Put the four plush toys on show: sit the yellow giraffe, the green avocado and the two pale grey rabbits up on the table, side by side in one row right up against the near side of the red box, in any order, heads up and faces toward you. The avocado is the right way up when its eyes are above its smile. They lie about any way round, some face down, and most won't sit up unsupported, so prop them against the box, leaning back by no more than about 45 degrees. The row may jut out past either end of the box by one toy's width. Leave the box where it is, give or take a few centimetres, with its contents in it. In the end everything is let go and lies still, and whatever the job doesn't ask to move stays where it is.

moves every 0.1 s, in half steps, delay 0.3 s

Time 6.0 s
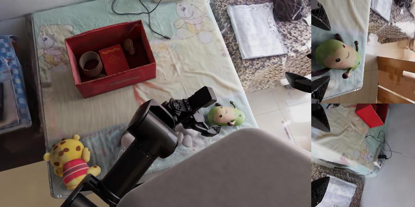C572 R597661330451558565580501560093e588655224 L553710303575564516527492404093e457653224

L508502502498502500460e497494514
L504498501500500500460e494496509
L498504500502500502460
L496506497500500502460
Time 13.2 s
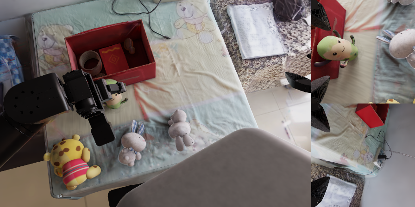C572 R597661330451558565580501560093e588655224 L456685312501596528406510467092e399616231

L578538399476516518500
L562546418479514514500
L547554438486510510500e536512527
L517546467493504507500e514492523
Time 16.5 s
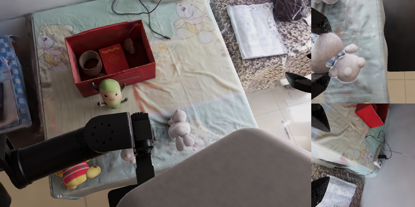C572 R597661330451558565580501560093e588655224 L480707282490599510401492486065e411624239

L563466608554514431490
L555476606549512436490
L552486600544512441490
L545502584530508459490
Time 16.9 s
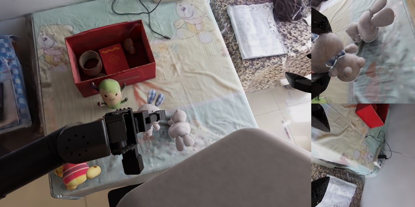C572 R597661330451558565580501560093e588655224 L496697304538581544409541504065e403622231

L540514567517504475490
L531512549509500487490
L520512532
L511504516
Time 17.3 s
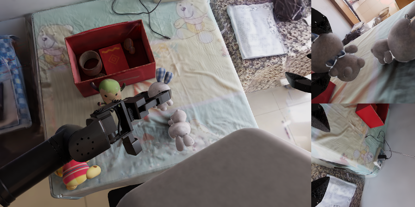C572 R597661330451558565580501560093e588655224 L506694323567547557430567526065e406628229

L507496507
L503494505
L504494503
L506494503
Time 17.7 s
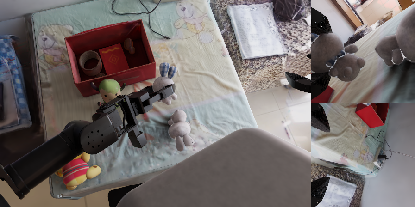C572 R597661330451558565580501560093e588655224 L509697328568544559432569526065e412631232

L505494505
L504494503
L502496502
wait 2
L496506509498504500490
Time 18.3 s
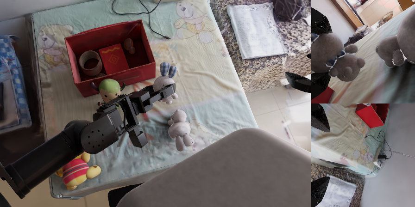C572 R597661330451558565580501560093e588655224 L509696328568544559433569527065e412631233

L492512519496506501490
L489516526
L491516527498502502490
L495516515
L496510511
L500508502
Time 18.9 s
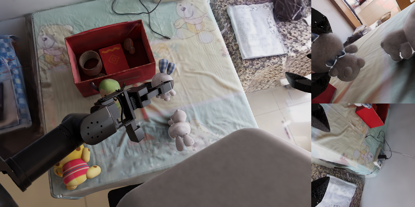C572 R597661330451558565580501560093e588655224 L508698332569545557433569528065e413630235

L500506500
L500504498498502500528
L500504498498502500527
L500504498500500500524
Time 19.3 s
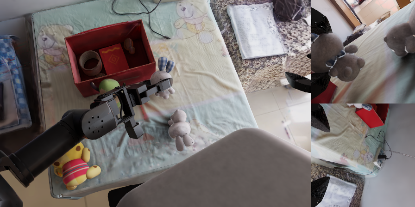C572 R597661330451558565580501560093e588655224 L507699334569545556433569528065e415630237

L501504496500500500511
L501504496
L501502496
hold
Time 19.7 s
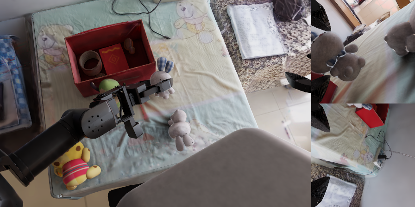C572 R597661330451558565580501560093e588655224 L507700335570545556433569528091e415630238

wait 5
L482490486
L464478473
L446470453494498499500
L443464436489498496500
L461476407468498486500
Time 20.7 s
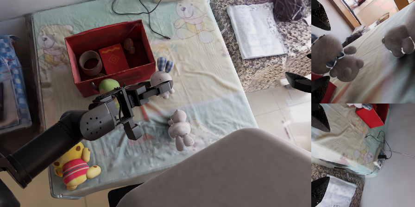C572 R597661330451558565580501560093e588655224 L506698332570545555434569528092e412629236

L480490382450496476500
L500500370439496470460
L507508367433496469460
L514510364431496468460e488506455
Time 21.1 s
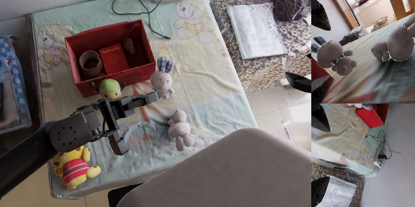C572 R597661330451558565580501560093e588655224 L497693316573548548439578514092e401624226

L516514361429496468476e493514454
L525518391442496475490
L528526426459496482500
L533522464478498490500
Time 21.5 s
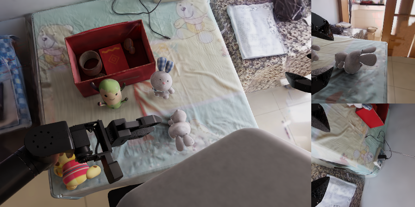C572 R597661330451558565580501560093e588655224 L500694287584548525460587470051e397622217

L534520484491500496500
L518510501
L506504499
hold
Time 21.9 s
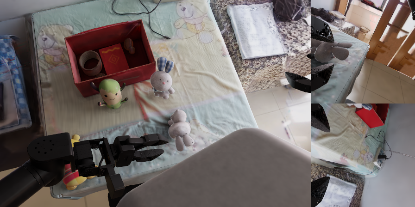C572 R597661330451558565580501560093e588655224 L506698274589543515470580448045e398626214

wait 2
L513508505
L527514507
L546520507498502502500
L551526508
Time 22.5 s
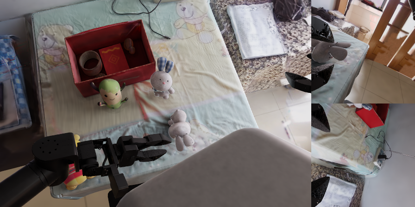C572 R597661330451558565580501560093e588655224 L508698274589542515471580448045e400627215

L543518508
L528514503
L512510502500500502460
L504504501500500502460
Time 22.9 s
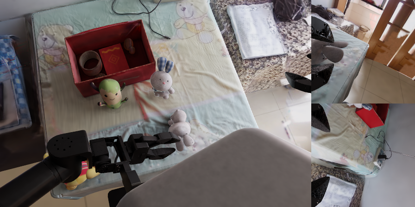C572 R597661330451558565580501560093e588655224 L515702275589543514470579447045e404631218

L500502502500500500464
L500500500500502500484
hold
hold
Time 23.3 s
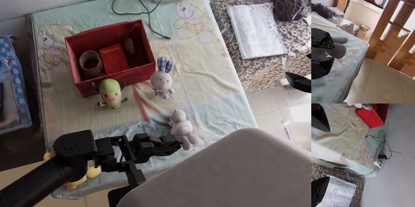C572 R597661330451558565580501560093e588655224 L519704276589544514469579447016e406633219

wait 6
L484490499
L466482498498500502500
L458480508491504517500
L464478520485508528500
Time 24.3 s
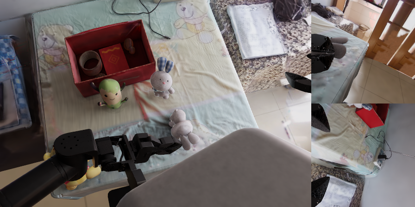C572 R597661330451558565580501560093e588655224 L519704276589544514469579447000e406633220

L489474539481512537500
L503484547475514546500
L526478556470518551540
L530482559467520555540
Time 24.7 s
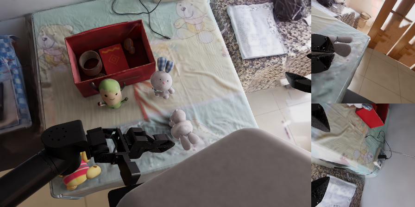C572 R597661330451558565580501560093e588655224 L511701277581558504455567441000e404628224

L530488559472518552540e620492619
L527496552473516548540e633488603
L528510534477512536540
L526522523485508528540
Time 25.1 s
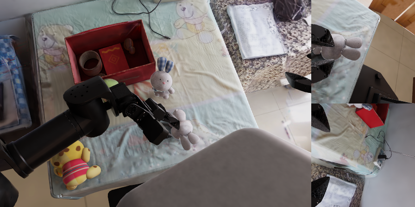C572 R597661330451558565580501560093e588655224 L513699286552582478428529437032e417625244

L514528503493504515529
L511524496499500504517
L501516496500498500507
L501508496
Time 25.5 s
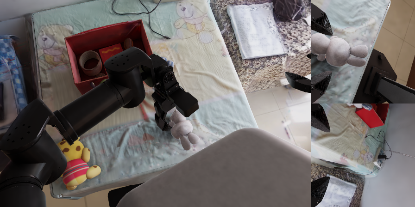C572 R597661330451558565580501560093e588655224 L518702292529588462419501441080e439623258

hold
hold
hold
L507516493
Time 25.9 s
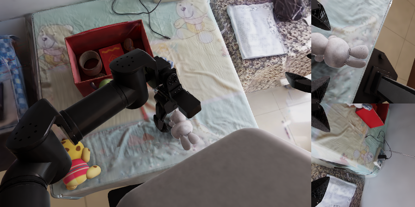C572 R597661330451558565580501560093e588655224 L518704291528588462419500441092e441624258

L512532488502498498500
L518548481503498496500
L521554477503498496500
L516544479
L511530484
L505514493502500498460
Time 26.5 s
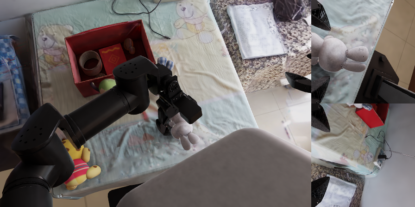C572 R597661330451558565580501560093e588655224 L521711290530588464420503440092e442627257

L501506496502500500460
L498502498500500500460
L498502500500500500460
L498500500500500500460
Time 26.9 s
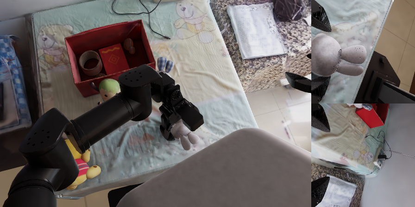C572 R597661330451558565580501560093e588655224 L523716287531588465420504440079e444629255

L498500500500500500460
L498502500500500500460
hold
hold
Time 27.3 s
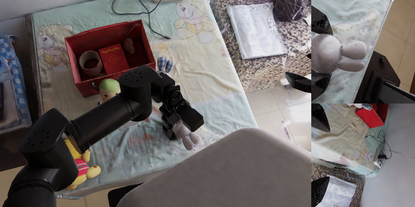C572 R597661330451558565580501560093e588655224 L523716287531588465420504440070e443629255

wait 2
R507508516499510482500 L498474502498498500490
R514514531501522464500 L500446502496496497490
R508510542504526446500 L502420511490482488490
R509510547504528436500e534490484 L503412515483470482490
R502496543509524430500e551486491 L497418524472454474490
R503488537510520425500 L501424525466444465490
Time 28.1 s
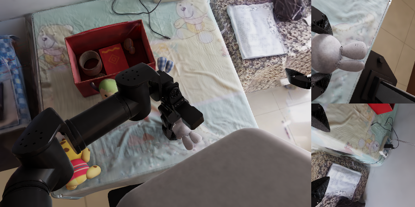C572 R602663335472565571586484549093e588655223 L523709286534587463423504437070e440628255

R492478533514516427500 L494430531464438463490
R488466532518512426500 L492430533462436462490
R483454527522510427500 L489426537461434460490e461542425
R477450524522508427500e486504518 L486424540459432460490e469546417
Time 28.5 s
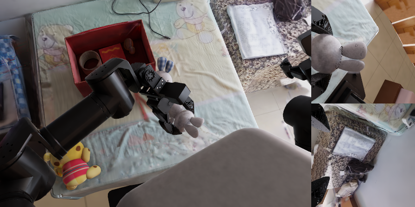C572 R607661342518563576577443529093e593654222 L524695290558572463445502417070e431629250

R466446518524506429500e489502514 L487430538462438462490
R460438517526502428500 L483438535468446467490
R449438511528498428500 L487456524478464477490
R442440505530496428500 L491470513489478486490
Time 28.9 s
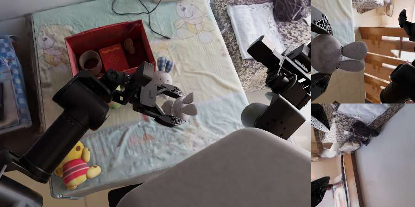C572 R606649348555524580531405507093e590655226 L522679299591539486493481402070e422637235

R431442501530494428500 L498482508495488493490
R423442498530492428500 L500492500
R410452493532486429500 L500494500
R405460488532484427500 L500496500
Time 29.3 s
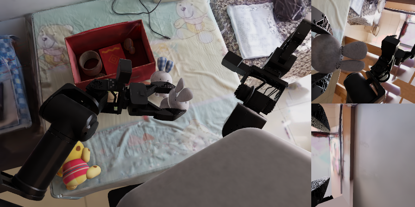C572 R596634349554474580478404484093e589655228 L520672303597525504513466407070e419641226

R399474483530482428500 L500496500
R396480478530480428500e513494519 L502496500
R393494471530476428500e515492517 L502496500
R400506469530476430500
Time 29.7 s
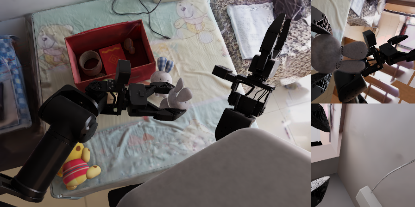C572 R580624347527438574441429462093e590654231 L519671303597525505513466407070e419641225

R401522465528474430500
R400534458526470430500
R407552454524466427500
R416562451522464429500
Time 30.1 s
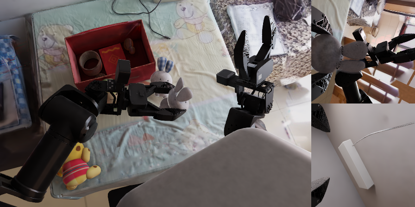C572 R554622340471421554425484436093e595652237 L519671303597524505513466407070e419641225

R429574448519464430500e543468529
R438580443519462430500e543464529
R460586445515462432500
R474590444513460433500
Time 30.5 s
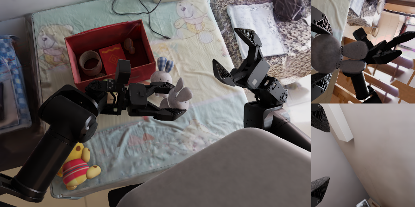C572 R535633329423442528448531420093e604646244 L519671303597524505513466407070e419641225

R483592438508458434500
R489590439508460436500
R483570450507470452500
R471554458502476466500
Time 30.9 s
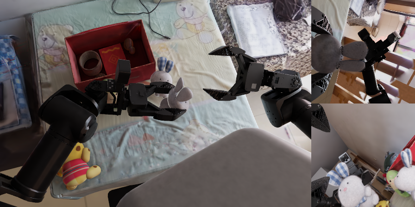C572 R527650318402480501488553416093e613638249 L519671303597524505513466407070e419641225

R469530470501486482500
R472510485501496494500
R485504495
R495502495
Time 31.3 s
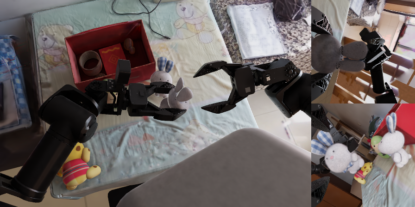C572 R523667307404517478528553420093e618631254 L519671303597524505513466407070e419641225

hold
hold
hold
hold
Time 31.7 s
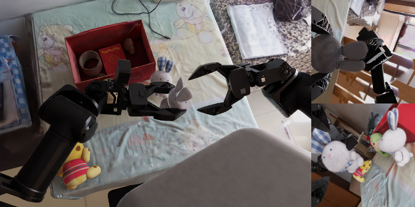C572 R519668305405520477530553421093e618631254 L519671303597524505513466407070e419641225

R481508490499500496500
R465516483497502493500
R451514478
R447516480498500498500
R452508485
R465504489
R484502497500500500460
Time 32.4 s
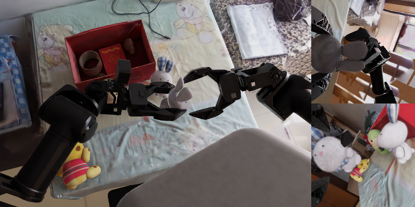C572 R512671303405523478531551420093e617632253 L519671303597524505513466407070e419641225

R494498499500500500460
R500498500500500500460
R498498498500500500460
R498500498500500500460
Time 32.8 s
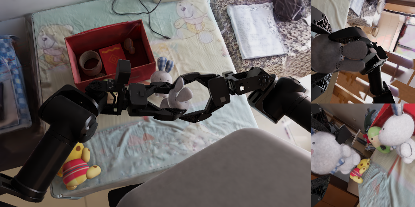C572 R506672301405523478531550419081e615634253 L519671303597525505513466407070e419641225

R498500498502498500460
hold
hold
hold
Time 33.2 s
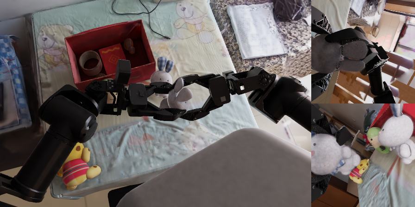C572 R506672301405523478531550419074e615634253 L519671303597525505513466407070e419641225

hold
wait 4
L500498500500502498523
L500498500500502498523
L500500500500500500520
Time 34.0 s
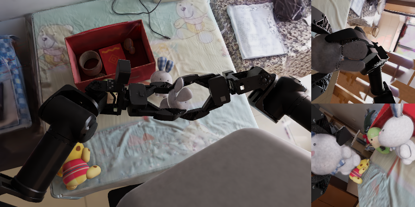C572 R506672302405523478531550419074e615634253 L519671303597525505514466407070e419641225

L496506499500500502509
L496506499
L496506499
L498504500
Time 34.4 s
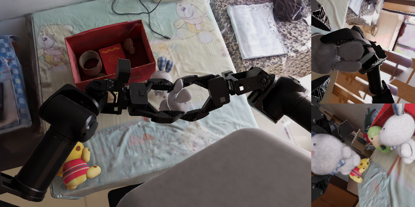C572 R506672301405523477532551420074e615634253 L520670303597523504512466407090e419641225

hold
L472496499
L443488497
L417476498504494499500
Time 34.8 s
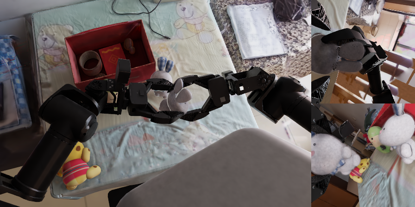C572 R506672301405523477532551420074e615634253 L520670303597524504512466407092e419641225

L405468496509492498500
L388460487519482496500
L377450483530474493500
Re507490505 L377452474534470494500e455476371
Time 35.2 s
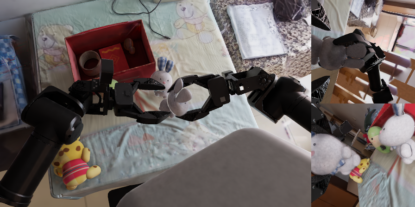C572 R506672301405523477532551420074e615634253 L508667303597523506514468406092e412638219

Re509488508 L383452475534468492500e471476374
R497504504487518506490 L414464482526476493500
R488506510475536514490 L441482487515484497500
R485516505464548516490 L474490495507492497500
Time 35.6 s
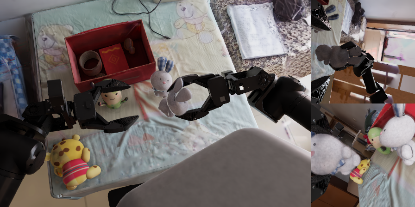C572 R506672301405523478531551420074e616634253 L484657300595514528530488405092e402633200

R482516509458556516490 L492498498
R480520506451558511490
R478522506446558504490
R473520505444552493490
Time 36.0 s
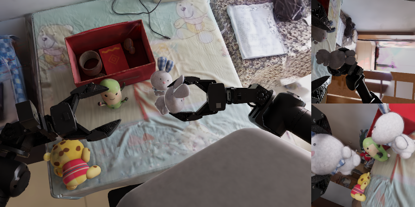C572 R504673305401513498507539408074e618634247 L474653297592509538538496408092e399630189

R469520504444546483490
R466514508455532471490
R471500501476512477490
R471492513481510474490
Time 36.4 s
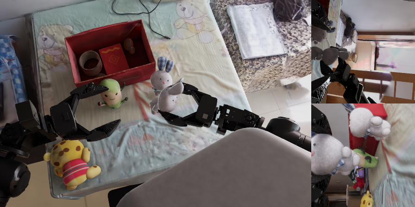C572 R500679309408519535464502407074e623634236 L474653297592508538538496408092e399630189

R482510509480510476490
R465494514490498469490
R480510510495494464490
R460500517495490454490
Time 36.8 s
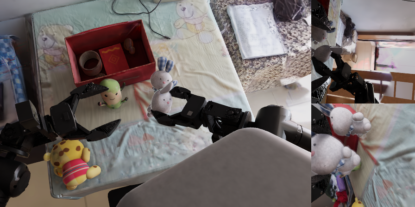C572 R495685309424551541446487417074e617637243 L474653298592508538539496408092e399630189

R459528521496486446490
R438518535505478454490e363480622
R448526549507486473490e419460592
R461536554507492487490
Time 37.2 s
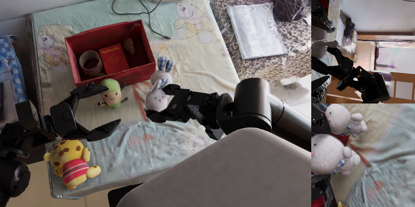C572 R493690310439572535445494416074e603642255 L474653298592508538539496408092e399630189

R478536539503496493490
R485524524
R496512511
R501506504e502490511
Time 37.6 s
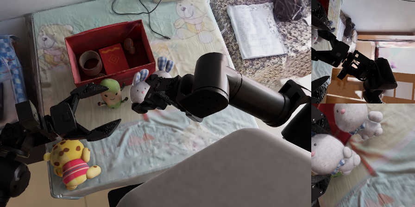C572 R481695319451582530454506411074e583637274 L474653298592508538539496408092e399630189

R504502503
R509504506
R509504506
R507506503
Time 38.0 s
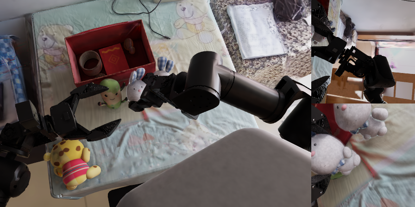C572 R479697321451582530455506411074e581636276 L474653298592508538539496408092e399630189

R506504503
hold
hold
hold
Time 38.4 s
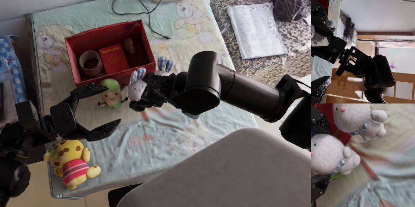C572 R480697321452582530455507411074e581635276 L474653298592508538539496408092e399630189

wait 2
R496508511503500496490
R494516523505498495490
R490520520505498497490
R493524515503498496490
R493522505
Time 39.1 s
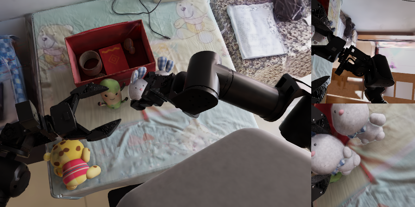C572 R480699323454583532455509411074e581635277 L474653298592508538539496408092e399630189

R493514503
R498508500
R498504498
R499502496500500500519
